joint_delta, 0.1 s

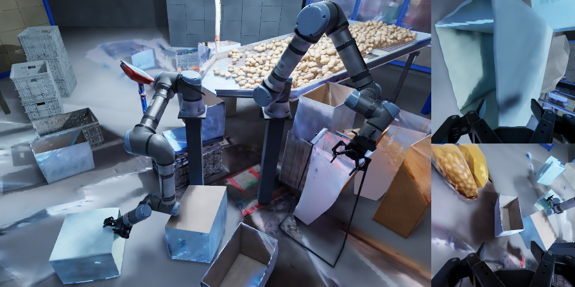R joints -220 -116 -114 -56 58 84, -516 -438 782, -26 51 -82, 54 78 32, 87. L joints 76 -203 -63 5 39 -24, -451 713 235, 8 78 -62, -12 63 77, 88. Camera -1394 69 1517, 82 3 -57, 3 -100 0

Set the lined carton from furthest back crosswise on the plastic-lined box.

R500500500500500500501 L503460553515453490460
